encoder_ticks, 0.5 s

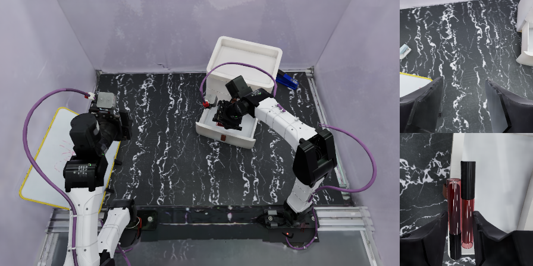R joints 31 102 89 -49 -17 -42, 346 -71 144, 24 46 -86, 96 -26 13, 30. L joints 1 42 63 -39 9 3, 251 286 323, 94 -14 -31, -14 -99 0, 54. Camera -178 32 975, 50 0 -87, -1 -100 -1
2400,3214,3056,1489,1860,1570,30,2064,2531,2763,1604,2150,2081,54

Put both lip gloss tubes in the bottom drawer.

2316,3266,3045,1544,1817,1463,0,2064,2531,2763,1604,2150,2081,54
